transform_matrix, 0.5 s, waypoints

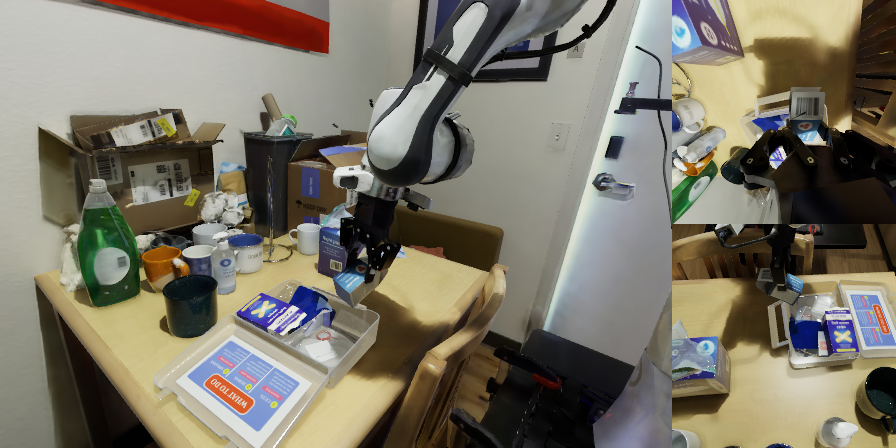R 476 -11 143, 14 4 -99, -98 14 -13, 51. Camera 127 490 451, 61 -73 -32, -76 -65 5
matrix: -0.129 -0.982 0.138 0.476 -0.990 0.136 0.042 -0.011 -0.061 -0.131 -0.989 0.143; gripper: 0.051

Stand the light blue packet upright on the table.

matrix: -0.119 -0.993 -0.009 0.486 -0.825 0.104 -0.555 -0.192 0.552 -0.058 -0.832 0.134; gripper: 0.030
